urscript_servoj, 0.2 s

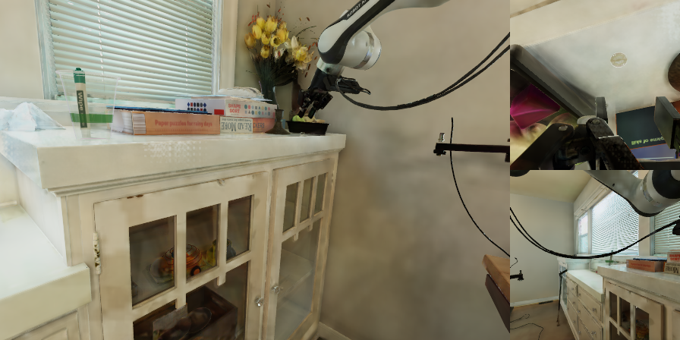R joints -26 27 -11 -92 9 151 -5, 663 -471 75, 43 -30 -85, 57 82 0, 42. Camera 396 509 63, 42 -89 -20, -90 -44 6
servoj([-0.4531, 0.4746, -0.1937, -1.5992, 0.1609, 2.6419, -0.0912])
rq_move(133)

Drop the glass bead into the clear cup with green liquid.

servoj([-0.4639, 0.4943, -0.1836, -1.6072, 0.1760, 2.6936, -0.1063])
